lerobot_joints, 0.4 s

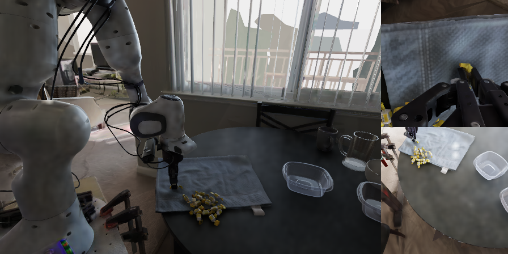R joints 47 20 -25 -154 44 168 11, 376 83 27, -1 -1 -100, 50 87 -1, 13. Camera 55 -508 557, 51 76 -40, 83 -55 0
{"j1.pos": 47.4, "j2.pos": 19.8, "j3.pos": -24.8, "j4.pos": -153.7, "j5.pos": 44.0, "j6.pos": 168.3, "j7.pos": 11.2, "grip.pos": 14}

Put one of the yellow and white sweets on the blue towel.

{"j1.pos": 47.6, "j2.pos": 19.3, "j3.pos": -25.0, "j4.pos": -154.0, "j5.pos": 44.1, "j6.pos": 168.1, "j7.pos": 11.2, "grip.pos": 0}
